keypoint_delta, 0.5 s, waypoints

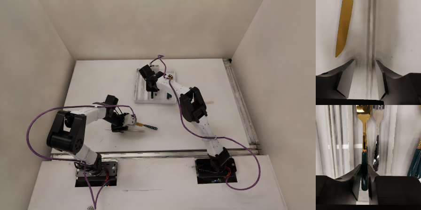R -27 902 665, -2 81 59, 100 3 0, 12. L -191 935 410, 51 86 0, -5 3 -100, 39. Camera 954, 1 86 52, 100 -1 0

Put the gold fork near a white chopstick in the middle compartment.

R498508501518498502493497502 L500502496501497487502501496
